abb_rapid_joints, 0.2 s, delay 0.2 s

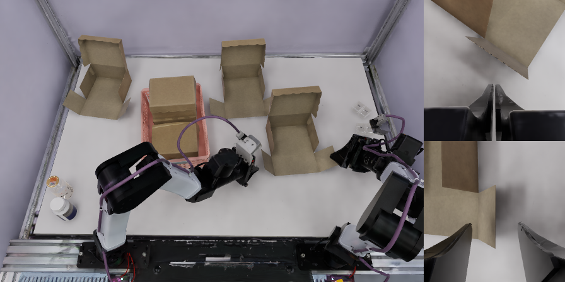R joints -35 79 32 -7 -46 -12, 289 -364 64, 75 35 -57, 9 -89 -44, 51. L joints -57 112 46 43 -4 -12, 261 -101 39, 54 -74 -39, -75 -64 19, 2. Camera -175 11 956, 50 2 -87, 1 -100 -2
T_ROB_R: MoveAbsJ [-35.5,78.9,32.5,-7.4,-45.8,-12.1], vmax, fine, tool0;
T_ROB_R: g_MoveTo 50.8;
T_ROB_L: MoveAbsJ [-57.5,111.9,45.7,43.3,-3.5,-12.3], vmax, fine, tool0;
T_ROB_L: g_MoveTo 1.8;

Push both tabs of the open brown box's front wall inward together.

T_ROB_R: MoveAbsJ [-35.5,79.1,32.7,-8.7,-46.2,-12.8], vmax, fine, tool0;
T_ROB_R: g_MoveTo 51.7;
T_ROB_L: MoveAbsJ [-57.5,111.9,45.8,43.3,-3.9,-12.3], vmax, fine, tool0;
T_ROB_L: g_MoveTo 3.0;
